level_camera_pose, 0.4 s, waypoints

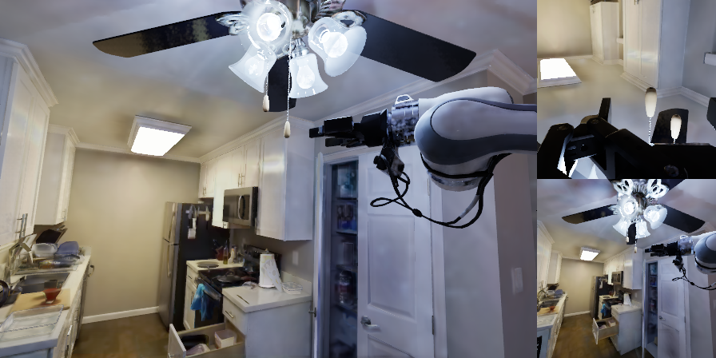R 113 -176 618, -81 3 58, -58 0 -81, 87. Camera 878, 0 -12 99, 100 -4 0
R528456405419503558442500419087

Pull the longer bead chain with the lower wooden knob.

R522448406419495559441499419087
